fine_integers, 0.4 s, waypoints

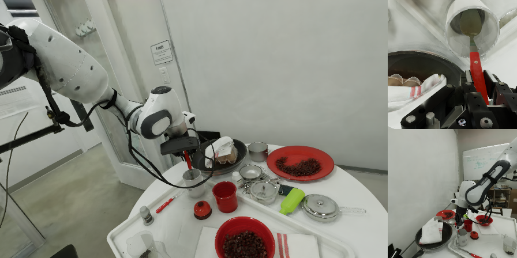R 674 153 160, 19 21 -96, -72 69 1, 17. Camera 297 -453 578, 55 74 -38, 72 -65 -24
67405,15308,16037,-11310,26390,1749,1716

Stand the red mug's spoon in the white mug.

67859,15421,15701,-11637,26230,1751,0
